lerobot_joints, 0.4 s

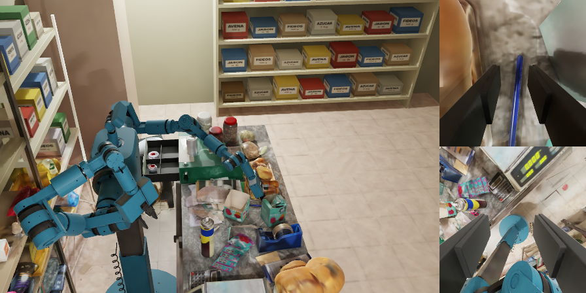R joints 103 49 115 104 142 -92 -108, 183 -494 459, 28 1 -96, -67 -72 -20, 42. L joints -15 113 -147 36 67 56 -54, 725 17 42, 44 -17 -88, -10 -98 14, 27. Camera 341 -1552 1530, 8 81 -58, 100 -9 0
{"right_j1.pos": 102.8, "right_j2.pos": 49.0, "right_j3.pos": 114.7, "right_j4.pos": 103.7, "right_j5.pos": 142.2, "right_j6.pos": -92.0, "right_j7.pos": -108.5, "right_grip.pos": 59, "left_j1.pos": -14.8, "left_j2.pos": 112.8, "left_j3.pos": -147.3, "left_j4.pos": 36.2, "left_j5.pos": 67.1, "left_j6.pos": 56.2, "left_j7.pos": -54.1, "left_grip.pos": 38}

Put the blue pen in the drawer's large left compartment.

{"right_j1.pos": 102.8, "right_j2.pos": 49.0, "right_j3.pos": 114.7, "right_j4.pos": 103.7, "right_j5.pos": 142.2, "right_j6.pos": -92.0, "right_j7.pos": -108.5, "right_grip.pos": 59, "left_j1.pos": -14.0, "left_j2.pos": 113.4, "left_j3.pos": -146.9, "left_j4.pos": 35.1, "left_j5.pos": 67.2, "left_j6.pos": 56.1, "left_j7.pos": -53.6, "left_grip.pos": 36}
